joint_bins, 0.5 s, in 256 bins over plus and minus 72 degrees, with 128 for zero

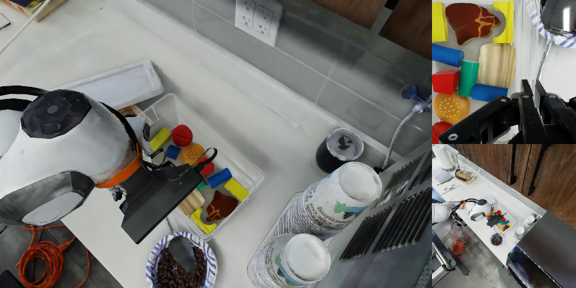R joints -37 30 12 -95 -14 134 -100, 641 -330 111, 12 -14 -98, -98 12 -13, 9. Camera 577 -527 707, 35 29 -89, 63 -78 0

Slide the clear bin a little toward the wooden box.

128 128 128 128 128 128 128 1
